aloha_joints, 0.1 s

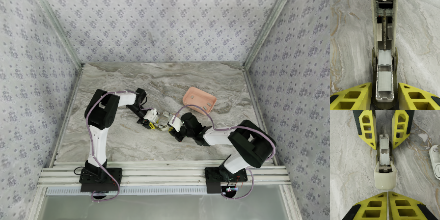R joints 43 86 25 19 -13 -11, 229 -41 44, 37 65 -66, 87 -49 0, 0. L joints -25 124 75 -46 48 98, 275 48 13, -36 -65 -67, -87 49 0, 27. Camera -172 -6 948, 50 0 -86, -1 -100 0
[-0.441, 2.170, 1.304, -0.801, 0.836, 1.704, 0.29, 0.744, 1.505, 0.429, 0.338, -0.232, -0.198, 0.00]

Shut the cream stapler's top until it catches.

[-0.441, 2.167, 1.311, -0.810, 0.839, 1.705, 0.24, 0.747, 1.506, 0.434, 0.332, -0.228, -0.204, 0.00]
